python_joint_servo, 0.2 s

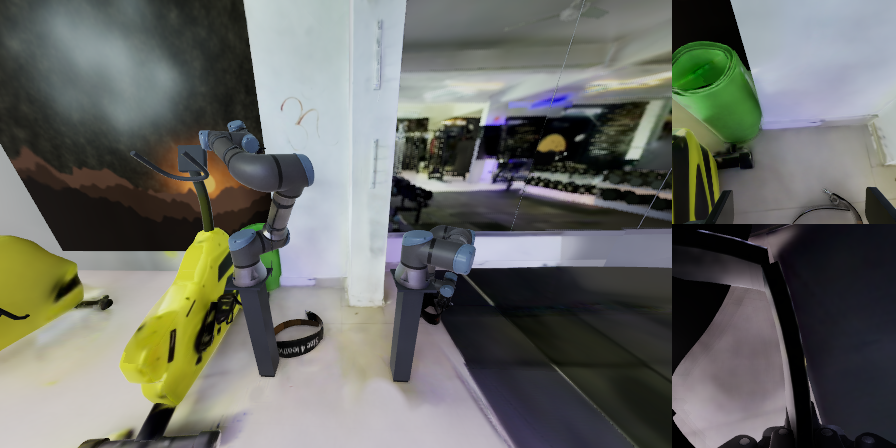R joints -124 -191 -72 -10 93 -19, 399 -795 82, 0 6 -100, -27 -96 -6, 9. L joints -45 -52 -110 -86 69 42, 373 431 1078, 50 -1 -87, -4 -100 -1, 88. Camera -751 -82 1202, 94 5 -34, 5 -100 -2
right.servo_j([-2.158, -3.333, -1.249, -0.167, 1.623, -0.326])
right.gripper.move(0.009)
left.servo_j([-0.794, -0.912, -1.924, -1.501, 1.209, 0.739])
left.gripper.move(0.088)

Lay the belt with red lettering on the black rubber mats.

right.servo_j([-2.176, -3.277, -1.306, -0.159, 1.624, -0.343])
right.gripper.move(0.000)
